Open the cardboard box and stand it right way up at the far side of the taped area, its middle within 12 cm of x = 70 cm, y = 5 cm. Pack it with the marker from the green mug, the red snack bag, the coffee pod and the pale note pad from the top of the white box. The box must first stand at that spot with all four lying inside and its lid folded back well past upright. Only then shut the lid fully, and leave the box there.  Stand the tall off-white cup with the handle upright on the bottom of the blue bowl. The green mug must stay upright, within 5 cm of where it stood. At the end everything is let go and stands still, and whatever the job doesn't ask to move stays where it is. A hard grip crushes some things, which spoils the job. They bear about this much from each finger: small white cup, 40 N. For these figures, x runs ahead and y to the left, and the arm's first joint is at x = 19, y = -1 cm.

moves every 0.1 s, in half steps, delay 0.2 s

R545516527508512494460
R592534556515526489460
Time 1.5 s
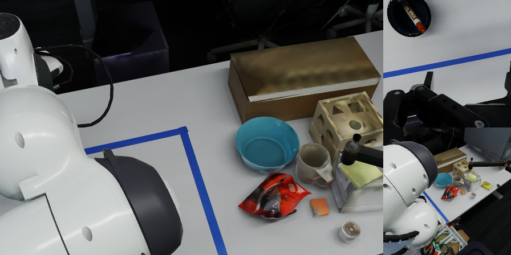C552 R414710408488598515401489488090e473608297

R631548580522536485460
R647558590526542484460
R649560591529544482460
R645558590529544482460
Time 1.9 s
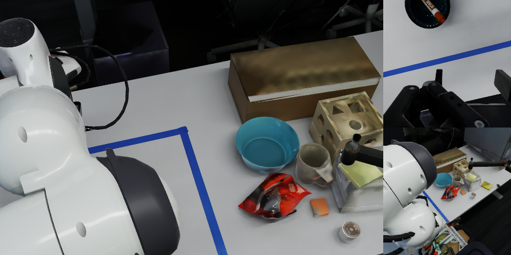C552 R427714416495597523400495499065e472608299

R641558589529546482460
R639556590529546482460
R637558592528546484468
R634558595528546486477
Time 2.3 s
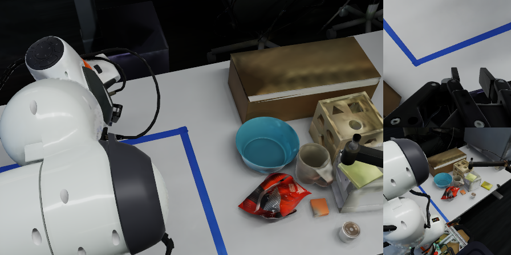C552 R451723429513592536403505522028e469608306

R632556601530546486486
R633554609532546487495
R634556612532546487500
R637556615530546486500
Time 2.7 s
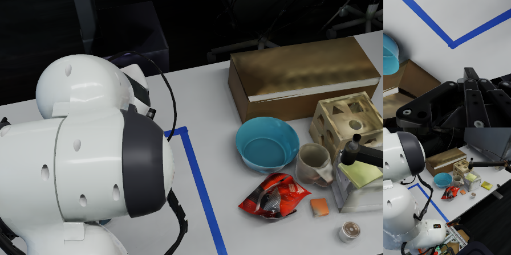C552 R474731440532584544411510545000e471609321

R641556615530546485500
R643556616531546483500
R646558614531546483500
R646560614531544483500
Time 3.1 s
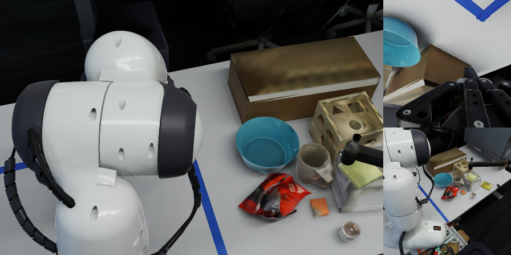C552 R496739453549574546425509566000e478615338

R646560614529544482500
R646560614529542480500
R600544589522530485500
R555528564514516491500
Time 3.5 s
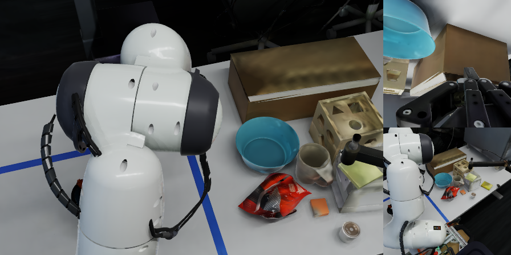C552 R518747466565563542443504582000e485625354

R521510540510506494500
R509492525508502494500
R507486516506502493500
R505486512503502495500
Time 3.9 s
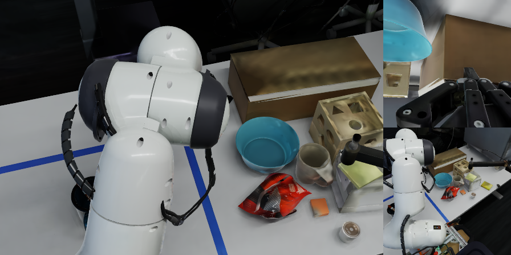C552 R527753474571559539451501587000e488634364

R504492507
R503496503
hold
hold
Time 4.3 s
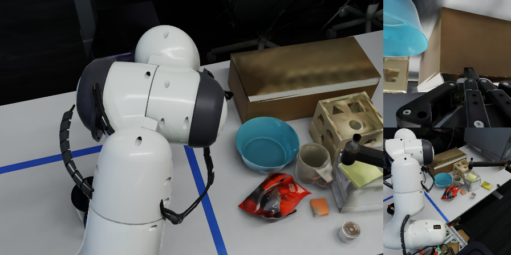C552 R528751476572556540452500588000e487634364

hold
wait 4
R518514504
R535528508500502500500
R545534511
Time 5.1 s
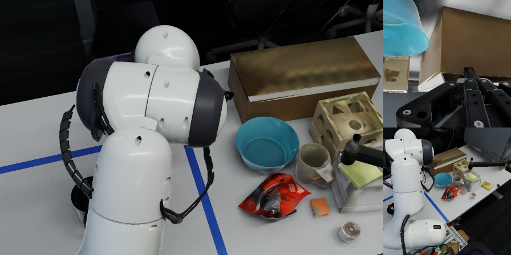C552 R528752476573556539452500588000e487634365

R546534513501504502500
R538522513
R530510513
R520494511
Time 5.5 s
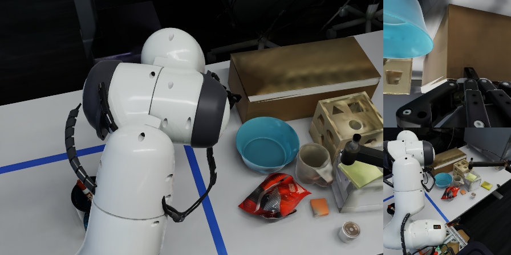C552 R535755476575555538454501589000e488637367

R512486509
R506474508501494502500
R506464508502492499500
R504440511505488489500
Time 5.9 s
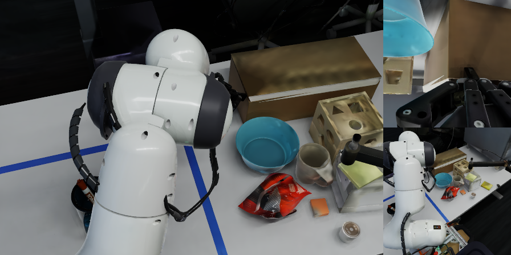C552 R538755478575554537455500590000e489638368

R499420512510486482500
R511436507510488484500
R523458497507494487500
R530466493501498496500
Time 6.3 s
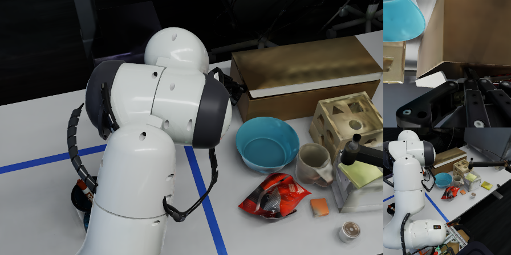C552 R539748482576548543451500587000e489637367

R531462497498498501500
R516426518496492507500
R501394537490486514500
R491376557488482518500
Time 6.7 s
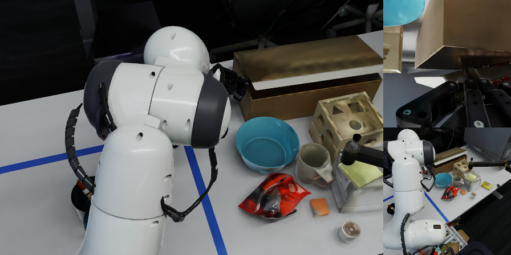C552 R542744483577544545449500586000e489636366

R484368570485480521500
R476382587485480521500
R470400600485478521500
R476440577488482516500
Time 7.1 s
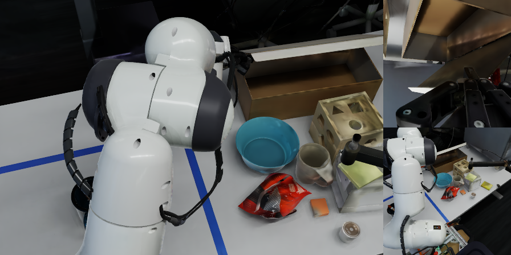C552 R542728492571551548444500583000e489633363

R486474550493488511500
R510524492493496511500
R527556445493502513500
R542580417489518520500
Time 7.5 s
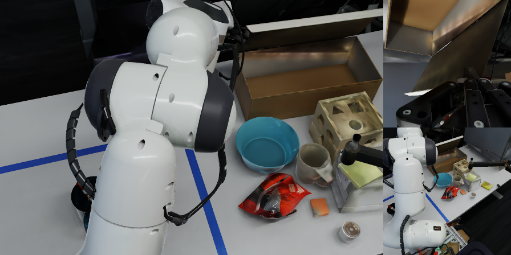C552 R539717501566556549440501580000e490633363

R547590404487532528500
R547594404488544532540
R547594406487550530540
R546600408489550528540
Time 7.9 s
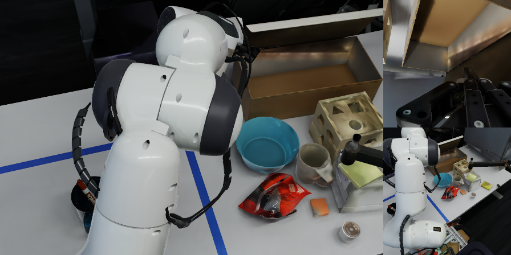C552 R546728492566564539449500586001e493634363

R548604411490552526535
R534572436495536519526
R518540465499522514518
R505512487500510508509
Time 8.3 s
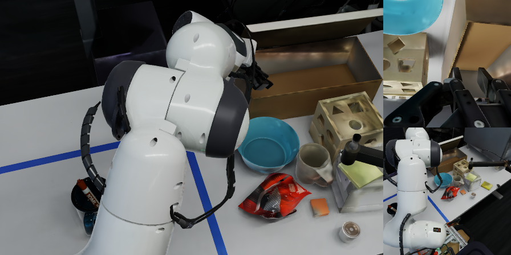C552 R554743478565574519472501596033e496637364

R499498496501506506500
R499494498501506506500
R497496497501504506500
R497496497
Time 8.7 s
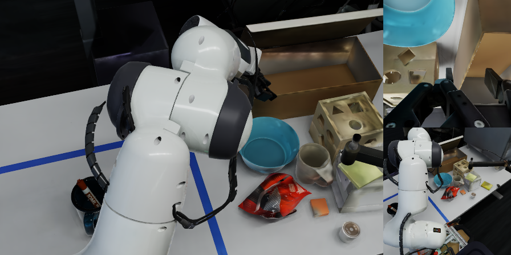C552 R555747475564575515477501597046e497638365

R499498498
R499498498
R499498498
R499496498
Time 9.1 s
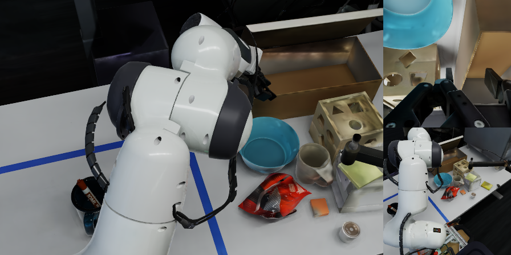C552 R555747475563576514479499598046e497638365

R500496498
R500496498
R500496498
hold
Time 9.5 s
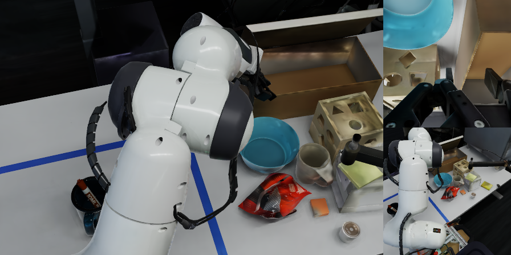C552 R555747475562577514478500598046e497638365

hold
hold
hold
hold
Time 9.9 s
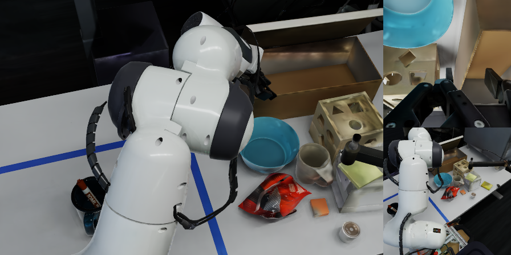C552 R555746475562577514478500598046e497638365

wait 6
R513516507
R527528517
R539544526
R549556536
R550566541
R550572542
R540562540
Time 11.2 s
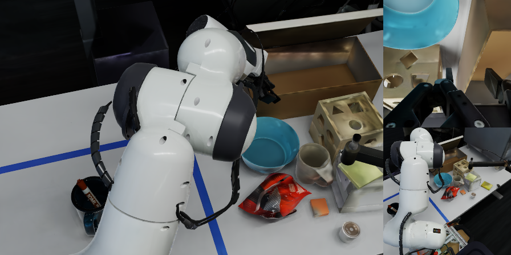C552 R559750475562577512479501598046e499641366

R532552540
R522534538504496499500
R516520535505496497500
R513514532505496497460
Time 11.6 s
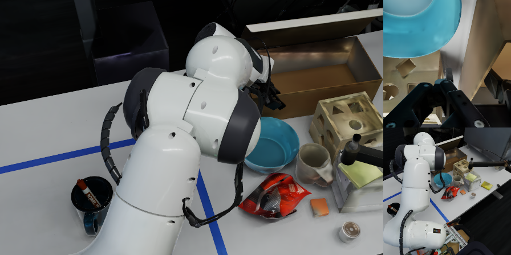C552 R564757476562578511481502598046e501646369

R512512529505496497460
R512512527505496497460
R511512525504496499466
R509512523504496499475
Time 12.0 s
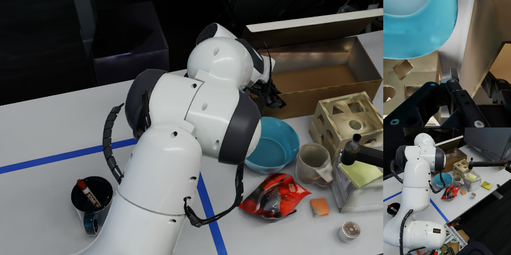C552 R564758477562577511481502598030e502648370

R506510518502496499484
R504506509500498498493
R501506504
R500506502
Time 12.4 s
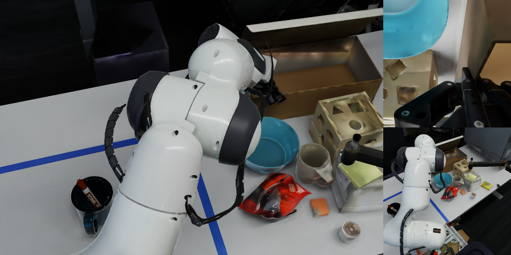C552 R566759480563577513480500598005e502650371

R498506500
R498506500
R498506500
R478488513
R459472527
R427460532
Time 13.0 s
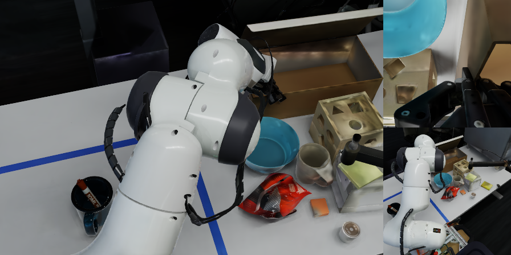C552 R566759480563577513479500598005e501651372

R403450529500500500496
R372452501
R352456473498504501496
R338460447498506501496
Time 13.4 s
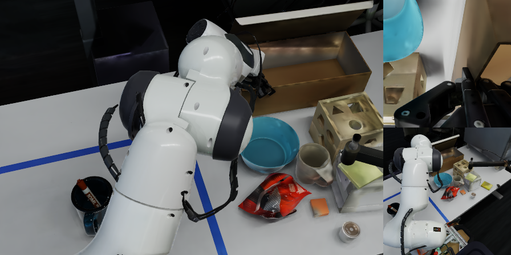C552 R556758486563576516475500597005e498651373

R334460428498506501496
R334460418498506500496
R336458412498508500496
R338458411499508498496
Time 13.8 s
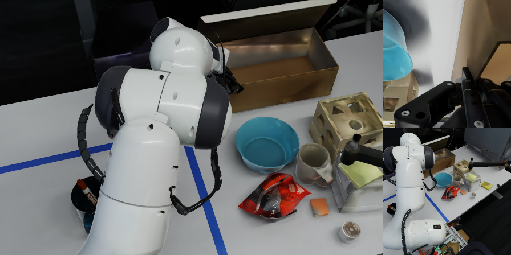C552 R532757487561577518473500596005e489646373

R340458411499508498496
R343458410499506498496
R345460408500506498496
R350460405500508498496
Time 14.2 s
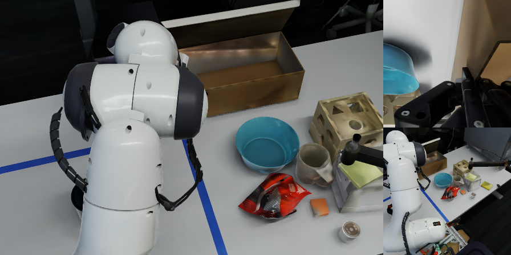C552 R506757480561577518471500596005e479640370

R352460404500508498496
R357458401500508498496
R360458397501506496496
R363458392501506496496
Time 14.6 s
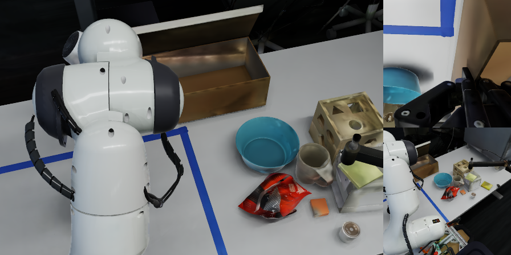C552 R481757472560578519470500595005e470635367

R368458389501508496496
R373458384501508496496
R377458379501508496496
R384460372501506494496
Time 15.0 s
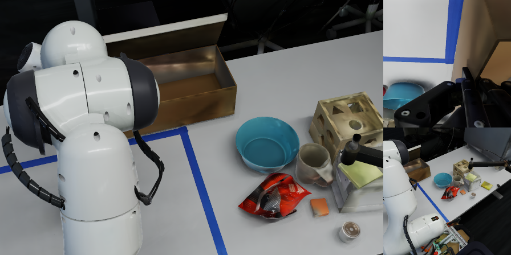C552 R457757461559578520469500595005e461633364

R388462367501506494496
R395462362501506494496
R400462359501506494496
R402462358501506494496
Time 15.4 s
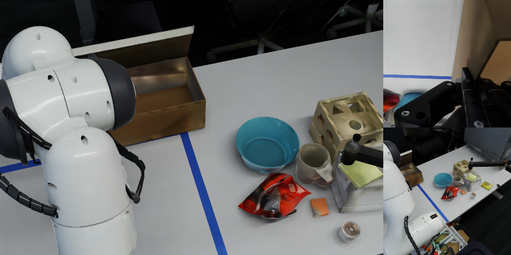C552 R435757447559578520468500595005e454631360

R404464358503506495496
R412468366503506495496
R422472377503506495496
R453480405503506495496
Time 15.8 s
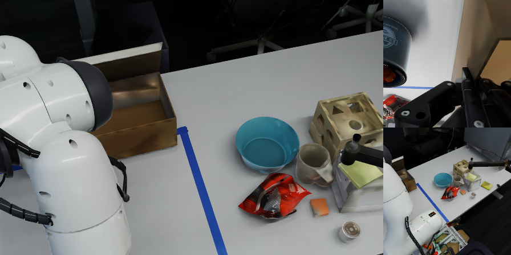C552 R415757430559578520467500594005e447629355

R478490429501508494496
R496500448501508494496
R500508455501508494496
R505504462499508494496
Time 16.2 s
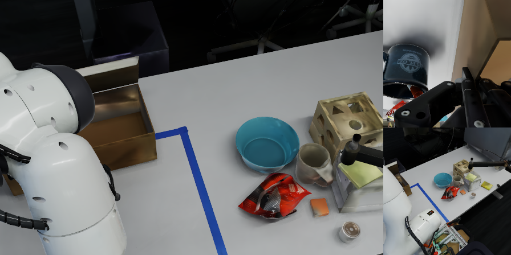C552 R403758418558578521466499594005e442629352

R506496466499508494496
R507494471499508494530
R507492471499508496530
R509492471499508496528e493494486
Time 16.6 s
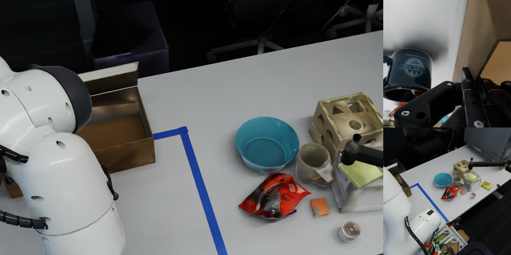C552 R403759417559578521467499594005e441630353

R508488475501508496520e495492486
R508484481501506496511
R509484490
R509484496
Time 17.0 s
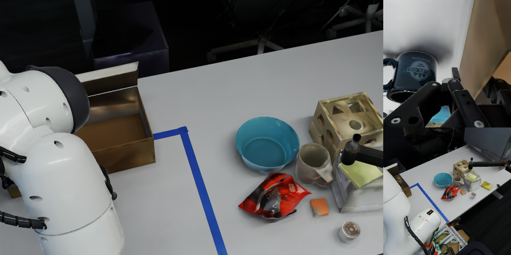C552 R402761414560578519469500595033e440631353

R508486500
R506490501
R506496499
R505500497
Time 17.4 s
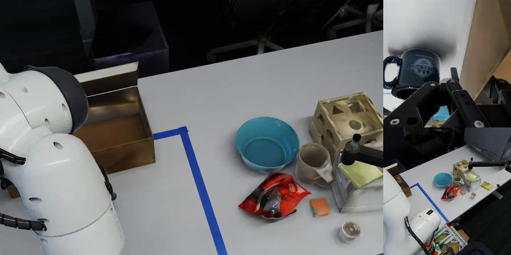C552 R403759413561577519471500596035e440630352

R503502495
R501502496
hold
hold
